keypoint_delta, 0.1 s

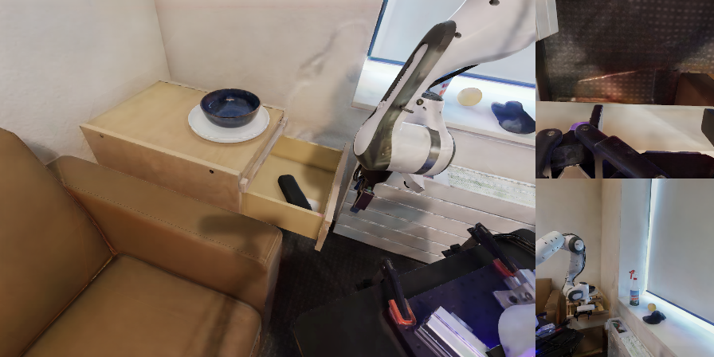R 290 563 502, -12 99 2, -36 -3 -93, 85. Camera 470, 4 70 72, 100 -6 0

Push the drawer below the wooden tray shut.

R468524525499497502500502510
